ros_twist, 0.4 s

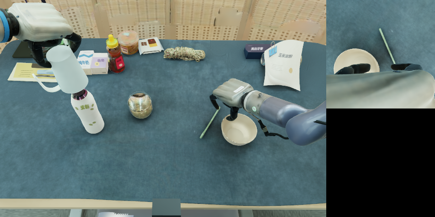R 431 -162 90, -15 14 -98, 80 60 -4, 40, tips -14 92 122, -25 126 142, -35 75 101, -46 77 80, -64 76 77. L 408 272 329, 0 -1 -100, 77 -63 1, 59, tips 4 84 132, 18 135 147, 28 73 100, 37 82 77, 52 86 66. Camera 3 -3 715, 57 4 -82, 6 -100 -1

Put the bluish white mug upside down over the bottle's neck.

right_twist: {linear: {x: 0.010, y: -0.043, z: -0.023}, angular: {x: -0.30, y: -0.33, z: 0.17}}
right_gripper: {position: 0.036}
right_thumb: {thumb_x: 0.000, thumb_y: 0.000, thumb_z: 0.000}
right_index: {index_x: 0.000, index_y: 0.000, index_z: 0.000}
right_middle: {middle_x: 0.000, middle_y: 0.000, middle_z: 0.000}
right_ring: {ring_x: 0.000, ring_y: 0.000, ring_z: 0.000}
right_little: {little_x: 0.000, little_y: 0.000, little_z: 0.000}
left_twist: {linear: {x: 0.000, y: -0.001, z: 0.000}, angular: {x: 0.00, y: 0.00, z: 0.00}}
left_gripper: {position: 0.038}
left_thumb: {thumb_x: 0.000, thumb_y: 0.000, thumb_z: 0.000}
left_index: {index_x: 0.000, index_y: 0.000, index_z: 0.000}
left_middle: {middle_x: 0.000, middle_y: 0.000, middle_z: 0.000}
left_ring: {ring_x: 0.000, ring_y: 0.000, ring_z: 0.000}
left_little: {little_x: 0.000, little_y: 0.000, little_z: 0.000}
